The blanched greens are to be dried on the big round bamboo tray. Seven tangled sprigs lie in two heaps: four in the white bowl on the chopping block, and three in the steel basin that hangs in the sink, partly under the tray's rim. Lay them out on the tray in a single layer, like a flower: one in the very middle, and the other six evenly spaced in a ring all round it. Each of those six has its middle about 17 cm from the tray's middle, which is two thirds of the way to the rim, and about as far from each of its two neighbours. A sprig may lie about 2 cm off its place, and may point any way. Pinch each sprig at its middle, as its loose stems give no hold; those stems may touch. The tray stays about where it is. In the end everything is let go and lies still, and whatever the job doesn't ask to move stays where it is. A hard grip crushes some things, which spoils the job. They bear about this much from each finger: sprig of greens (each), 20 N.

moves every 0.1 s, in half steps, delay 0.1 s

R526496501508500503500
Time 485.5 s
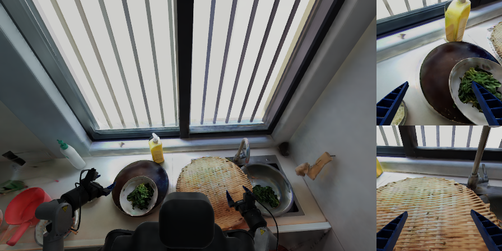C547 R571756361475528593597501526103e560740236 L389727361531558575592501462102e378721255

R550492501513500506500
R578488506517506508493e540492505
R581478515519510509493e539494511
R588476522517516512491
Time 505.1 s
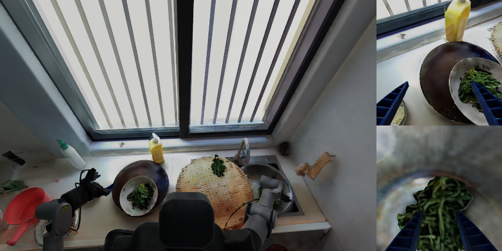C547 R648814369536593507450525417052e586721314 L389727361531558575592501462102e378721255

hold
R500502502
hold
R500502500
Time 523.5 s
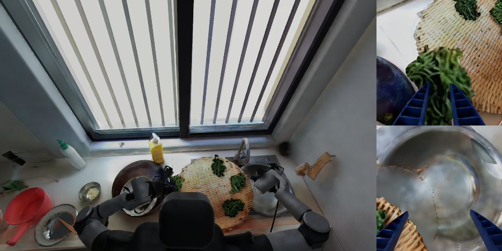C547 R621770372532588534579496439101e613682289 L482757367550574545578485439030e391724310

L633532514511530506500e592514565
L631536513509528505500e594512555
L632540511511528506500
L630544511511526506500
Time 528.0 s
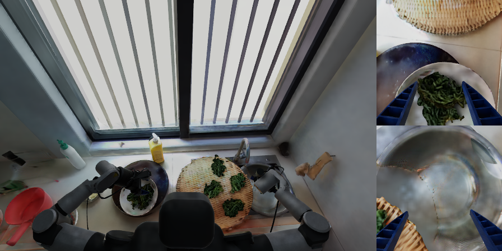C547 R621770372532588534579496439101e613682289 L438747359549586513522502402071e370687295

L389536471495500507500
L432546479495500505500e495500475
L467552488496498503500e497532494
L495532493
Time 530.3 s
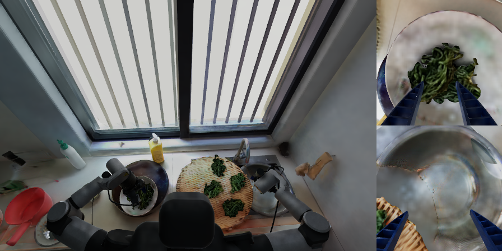C547 R621770372532588534579496439101e613682289 L429763353519598495411515456051e375695306

L512514498512558514500
L514516498511548511500
L513528496507526505500
L509538495502508500500e501492504
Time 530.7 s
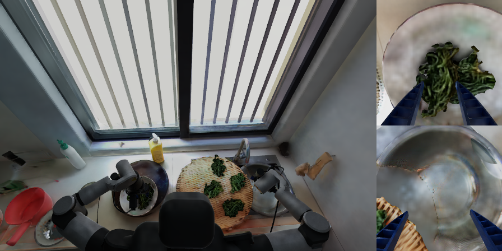C547 R621770372532588534579496439101e613682289 L432767354509600499401509493051e378694310

L503540494e501486506
L496532497
L498518500500500502495
L500508498500500500495
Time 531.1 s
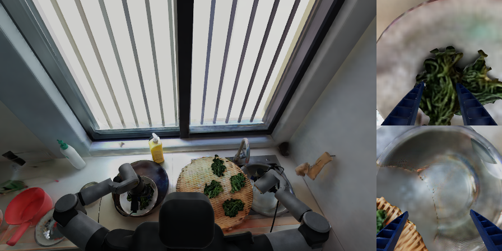C547 R621770372532588534579496439101e613682289 L433773353509600499401509495051e378694311

L500502500500500500490
L498500500500500500490
L498500500500500500490
L498500500500500500490
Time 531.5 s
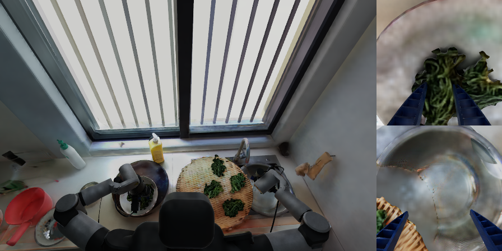C547 R621770372532588534579496439101e613682289 L433774353509600499401509495039e378694311

L498500500500500500490
L500500500500500500490
L500500500500500500490
L500500500500500500491
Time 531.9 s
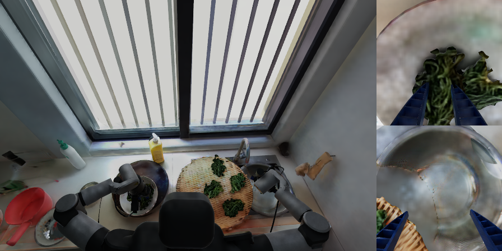C547 R621770372532588534579496439101e613682289 L433774353509600499401509495033e378694311

L500500500500500500495
L500500500500500500495
L502478500500500500495
L504458501500500500505
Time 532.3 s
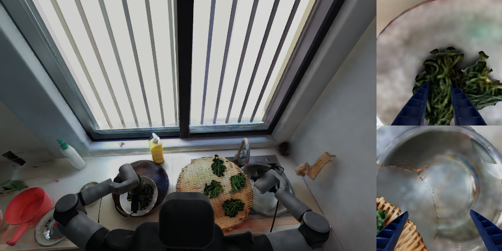C547 R621770372532588534579496439101e613682289 L433774353509600499401509495033e378693311

L518428502498492500500e504454513
L530412500494482497500e512446520
L556406501491472495500
L577410498489464494500
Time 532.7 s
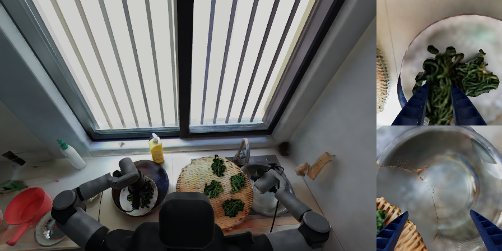C547 R621770372532588534579496439101e613682289 L436762352510599497401510487033e379687313

L608450494489464492500
L621488488489466492500
L626516480485468492500e565504559
L625522482487468492500e569498556
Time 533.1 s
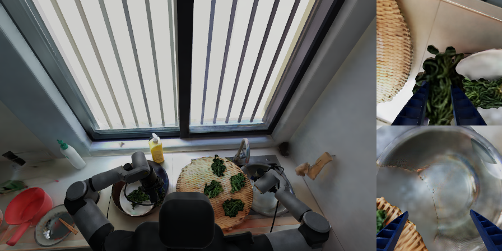C547 R621770372532588534579496439101e613682289 L459752350518598490411512456033e390687325

L622526478487464494500
L622528476485462494500
L621530474483456492500
L621530472483452492500e568518531
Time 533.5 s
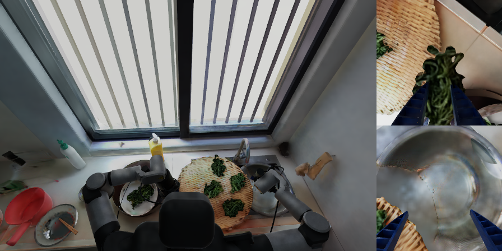C547 R621770372532588534579496439101e613682289 L484757346527595487429510430033e404690334

L619534469483454492500e569520527
L617538469483454492500
L611548466481452491500
L610558464481452491500
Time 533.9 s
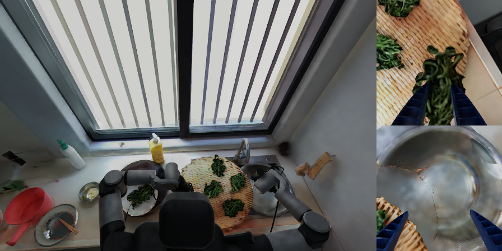C547 R621770372532588534579496439101e613682289 L508764341538591487460504408033e417696339

L596562464483458492500
L583560467483462492500
L556556475489472494500e536560487
L535550482492482497500e524554485
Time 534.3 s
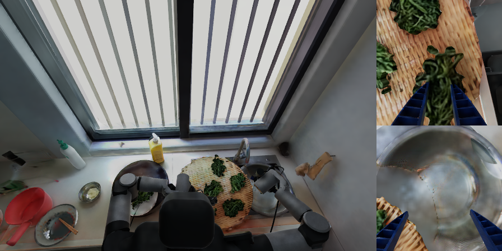C547 R621770372532588534579496439101e613682289 L527776335547587490490494401033e429706339

L517544490496492499500
L509540495
L503524496
L503508496
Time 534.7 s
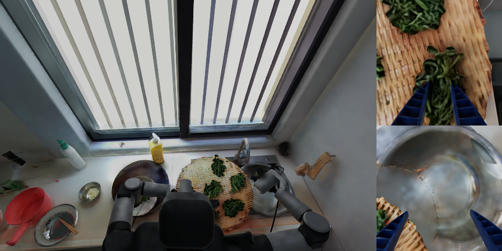C547 R621770372532588534579496439101e613682289 L530784333549587490495492400033e432713337

hold
hold
hold
hold
L500500500500500500514
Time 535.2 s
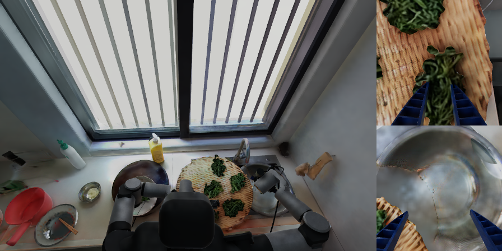C547 R621770372532588534579496439101e613682289 L530784333549587490495491400033e432714337

L500500500500500500512
L500500500500500500507
hold
hold
